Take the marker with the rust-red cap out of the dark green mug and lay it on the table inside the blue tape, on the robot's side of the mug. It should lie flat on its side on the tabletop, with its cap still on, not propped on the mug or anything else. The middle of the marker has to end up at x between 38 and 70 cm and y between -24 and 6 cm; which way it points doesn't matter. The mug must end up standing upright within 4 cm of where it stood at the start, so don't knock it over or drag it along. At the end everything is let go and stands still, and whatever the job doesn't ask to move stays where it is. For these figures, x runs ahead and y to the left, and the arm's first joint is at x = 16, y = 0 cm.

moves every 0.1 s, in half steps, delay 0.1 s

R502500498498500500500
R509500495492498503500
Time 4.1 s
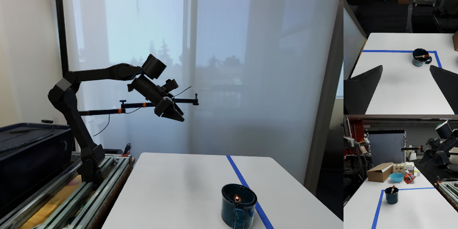C513 R511537396578562499498501400087

R521504489485494506500
R532508484477490511500
R542512479471488514500
R547516474466486516500
R555522469460482521500
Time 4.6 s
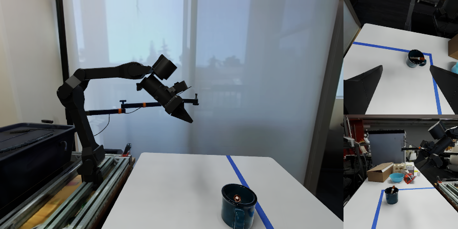C513 R518539393573568493506484402087

R560528466457478524500
R564536462455476528500
R565544460455472530500
R563550458456470532500
R561558458456468536500
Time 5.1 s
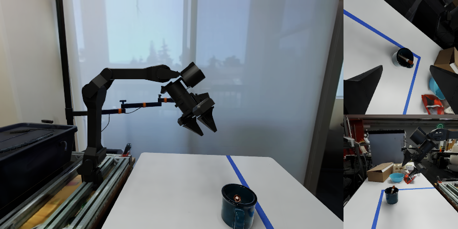C513 R534549383558579480534454418087

R559562456456468536500
R555566457460466537500
R547570460464466537500
R541570461468468536500
R536568465472470534500
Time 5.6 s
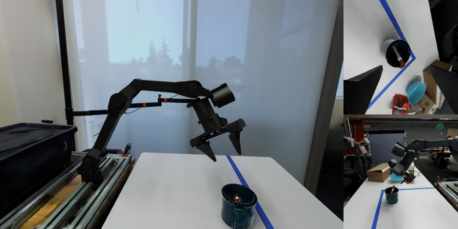C513 R547566373539586467570449451087

R528560468476472531500
R521552473479476527500
R515544478483480522500
R512532484488486518500
R507518491495492511500
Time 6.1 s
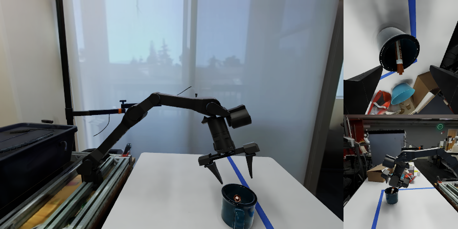C513 R552580366526587459589462477087

R501504496
hold
hold
hold
hold
R500504496500500500460
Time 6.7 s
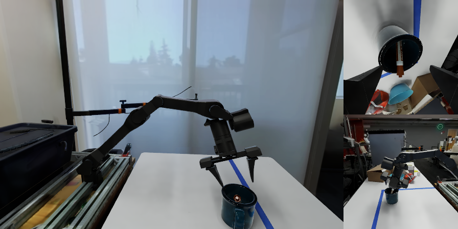C513 R553582365524588458591465479087

R501508496500500500460
R501514494500500504460
R501516492501500506480
R501518490
R503518490500500504500
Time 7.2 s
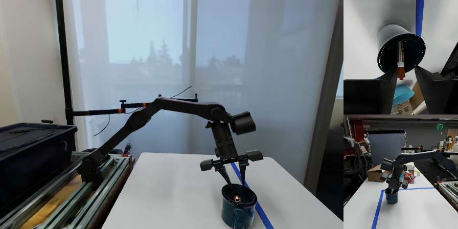C513 R553584364522588458592467479032

R501514494
R501512494
R501514494
R501514494
R501510494
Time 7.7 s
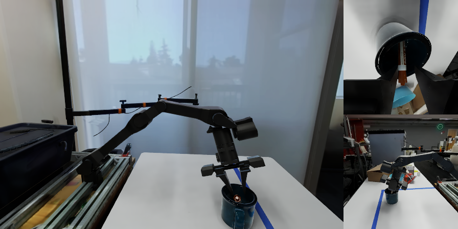C513 R553588362521589459592468479030

R501510496
R501510496
R501510496
R501510496500500502500
R501508496
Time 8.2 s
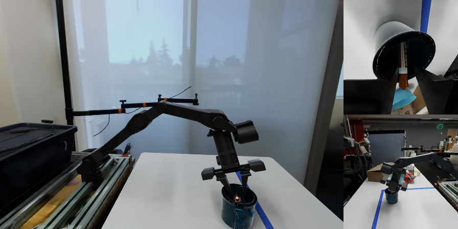C513 R553591361521589459592469479030

R502504498
R502504498
R502508498500500502500
R502510498
R501510496500500504500
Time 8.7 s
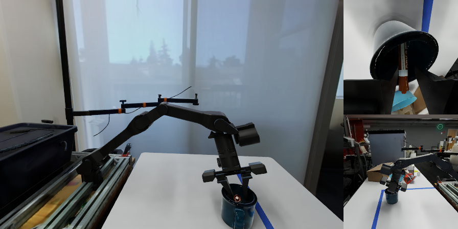C513 R554592360520589459593470478030

R500506498
R502506498
R501506496
R504506498
R500504498500500500479
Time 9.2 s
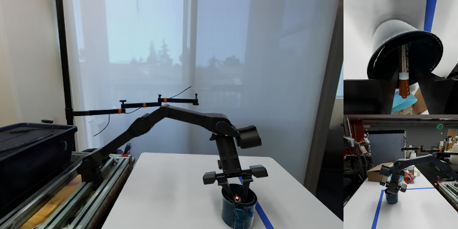C513 R554594359518589459593471478030

R500502500500500500479
R500500500500500500491
R500498500500500500495
R500500500500500500495
R502500500500500500495
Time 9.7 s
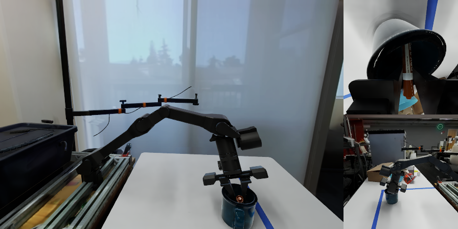C513 R554595359518589459593471478015

R500500500500500500504
hold
hold
hold
hold
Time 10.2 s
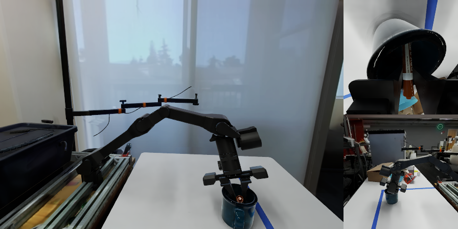C513 R554595359518589459593471478015

hold
R494482497504496500500
R470436486514484498500
R441386477522472495500
R419358478525464493500
R416368490521464489500
R439412500513476490500
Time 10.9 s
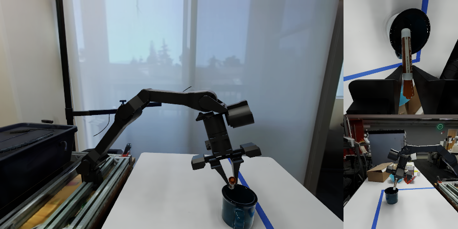C513 R542572355528593477595469492015

R472466501505490495500
R494496501
hold
hold
hold
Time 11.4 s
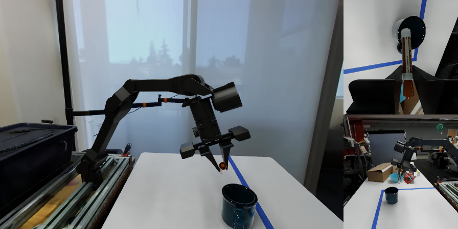C513 R537564355533593483594467497015

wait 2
R488528501505494509500
R454594506524482529500
R410662521550470548500
R370688542571466554500
R356664560582472544500
R375614566576482531500
